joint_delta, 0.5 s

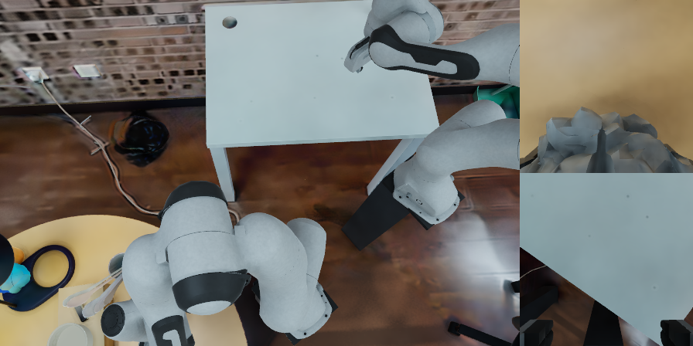R joints -1 -38 0 -158 0 119 44, 326 -281 307, -3 0 -100, 1 -100 0, 78. L joints 34 18 30 -154 -11 156 76, 123 612 40, -17 -16 -97, 69 -73 0, 59. Camera -44 406 1293, 28 -22 -94, -61 -79 0

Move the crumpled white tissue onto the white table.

L460468511480520492462497
